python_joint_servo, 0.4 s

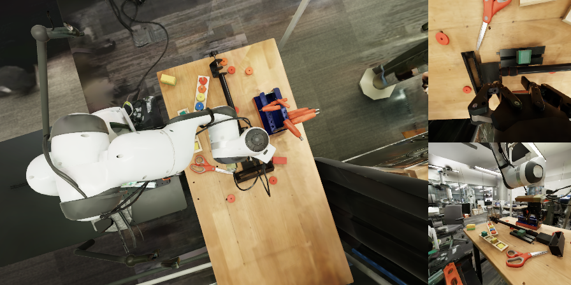R joints 3 12 -7 -129 2 143 -2, 548 -43 90, 2 -1 -100, 6 100 -1, 52. Camera 410 -55 1072, 1 6 -100, 97 -26 -1
arm.servo_j([0.046, 0.202, -0.122, -2.249, 0.029, 2.494, -0.043])
arm.gripper.move(0.052)

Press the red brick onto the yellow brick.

arm.servo_j([-0.018, 0.425, -0.135, -1.932, 0.084, 2.366, -0.040])
